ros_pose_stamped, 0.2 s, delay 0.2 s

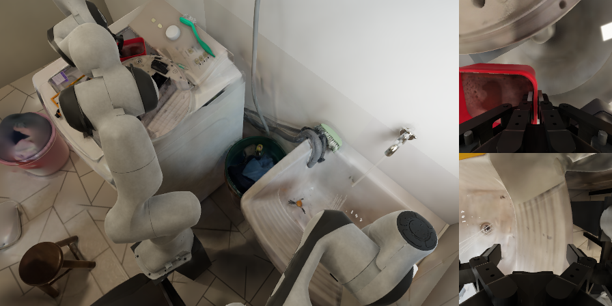R 327 -205 494, -2 -1 -100, -100 -3 2, 85. L 256 902 463, 26 8 -96, -87 46 -19, 4. Camera 28 -81 1300, 30 35 -89, 76 -65 0
right_pose: {position: {x: 0.3270, y: -0.2052, z: 0.4937}, orientation: {x: 0.716, y: -0.698, z: -0.005, w: 0.011}}
right_gripper: {position: 0.0850}
left_pose: {position: {x: 0.2559, y: 0.9025, z: 0.4634}, orientation: {x: -0.521, y: 0.843, z: -0.033, w: 0.133}}
left_gripper: {position: 0.0044}

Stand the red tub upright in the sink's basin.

left_pose: {position: {x: 0.2734, y: 0.8644, z: 0.5863}, orientation: {x: -0.528, y: 0.839, z: -0.033, w: 0.129}}
left_gripper: {position: 0.0003}
